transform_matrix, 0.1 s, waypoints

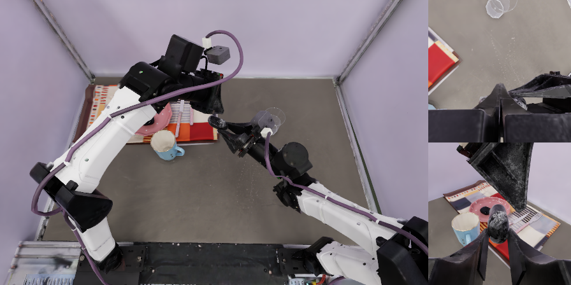R 325 -34 267, 63 76 15, 77 -64 1, 25. L 373 -22 292, 38 -63 -68, -58 -73 36, 0. Camera 12 -10 801, 45 1 -89, 1 -100 0
right matrix: -0.107 0.770 0.629 0.325 -0.107 -0.638 0.763 -0.034 0.988 0.014 0.151 0.267; gripper: 0.025
left matrix: 0.724 -0.579 0.375 0.373 -0.258 -0.731 -0.632 -0.022 0.640 0.361 -0.678 0.292; gripper: 0.000

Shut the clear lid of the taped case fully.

right matrix: -0.116 0.755 0.646 0.326 -0.107 -0.656 0.747 -0.036 0.987 0.017 0.157 0.267; gripper: 0.009
left matrix: 0.709 -0.602 0.368 0.354 -0.276 -0.717 -0.640 -0.004 0.649 0.352 -0.675 0.310
